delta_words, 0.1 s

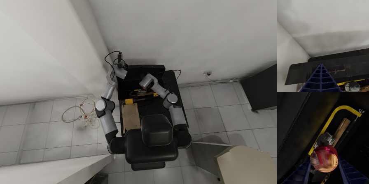R 55 1154 496, 4 96 27, 66 18 -73, 56. L -163 924 624, 0 69 72, 100 2 -2, 0. Camera 1369, -2 94 35, 100 2 0

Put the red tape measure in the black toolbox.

R right 4 down 21 away 7 tipaway 1 close 41 L left 1 down 10 away 17 tipaway 1 ccw 2 tipright 1
